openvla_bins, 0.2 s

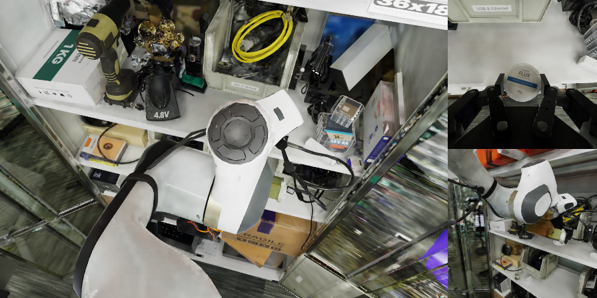R 65 -34 691, 14 -4 99, 96 25 -13, 56. Camera 946, 1 -54 -84

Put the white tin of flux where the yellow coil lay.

135 121 141 128 129 130 49
